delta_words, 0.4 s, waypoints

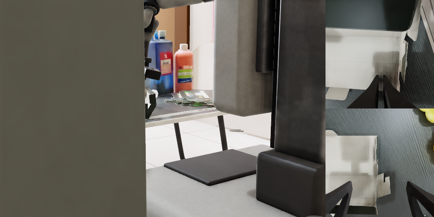R -84 181 1326, -13 99 -4, -21 1 98, 71. L -96 232 1177, 19 97 15, 22 11 -97, 5. Camera 247, 0 18 98, 100 0 0

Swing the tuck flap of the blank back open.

R right 2 down 4 away 1 tipaway 0 open 1 L right 1 down 3 near 3 tipaway 0 close 1
